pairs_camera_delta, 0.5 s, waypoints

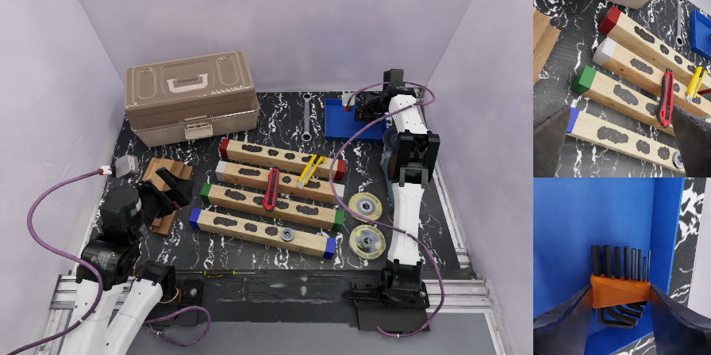R 360 -239 1189, -36 -4 93, 6 -100 -1, 50. L -223 26 794, 16 -61 78, 85 -32 -43, 91. Camera 947, -2 -51 -86

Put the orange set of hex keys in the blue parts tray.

R: position x=+5 y=-7 z=-2 rotation rx=+1.7 ry=-1.0 rz=+0.0 grip=-42 | L: position x=+0 y=+0 z=+0
